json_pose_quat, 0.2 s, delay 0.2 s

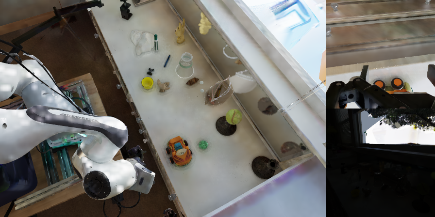R 236 -324 51, 38 14 -91, 0 99 15, 88. Camera 236 -462 877, 17 37 -91, 91 -42 0
{"arm": {"position": [0.236, -0.324, 0.051], "rotation": [0.195, 0.017, 0.978, 0.073], "gripper": 0.088}}

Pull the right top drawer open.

{"arm": {"position": [0.227, -0.374, 0.011], "rotation": [0.219, 0.011, 0.974, 0.062], "gripper": 0.087}}
